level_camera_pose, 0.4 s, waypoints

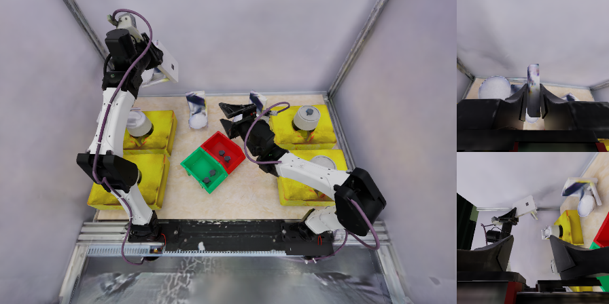R -33 548 472, -43 0 90, -1 100 0, 81. L -277 442 673, 7 15 99, 96 -29 -3, 24. Camera 857, -3 87 49, 100 3 0
R492637368457500590499600500081 L431610418507515599596471497024

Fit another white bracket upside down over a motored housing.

R492637368457500590499600500082 L432597404522493597565427480000
